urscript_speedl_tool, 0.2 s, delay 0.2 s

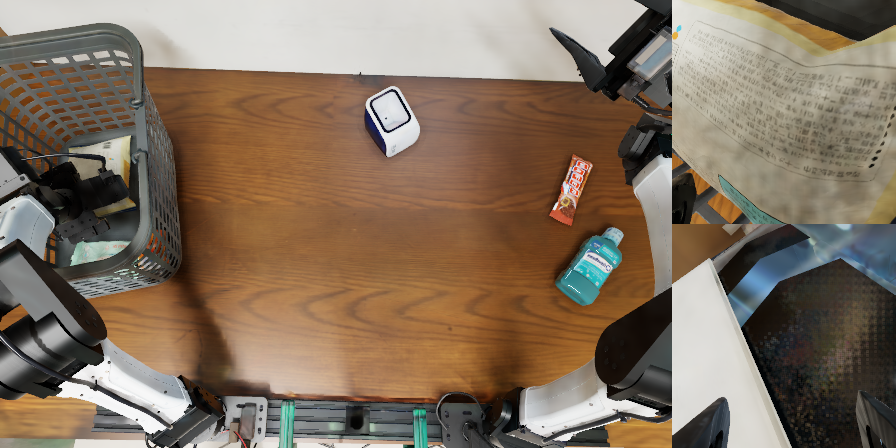R 269 330 373, -85 -22 48, 41 -85 34, 59. L -472 738 321, -17 86 48, 40 51 -76, 88. Camera 819, 1 94 35, 100 -1 0

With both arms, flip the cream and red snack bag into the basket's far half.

speedl(in_tool([0.000, 0.000, 0.000, 0.00, 0.00, 0.00]), a=5) # right
rq_move(97) # right
speedl(in_tool([0.000, -0.020, -0.179, -0.05, 0.01, -0.20]), a=5) # left
rq_move(24) # left
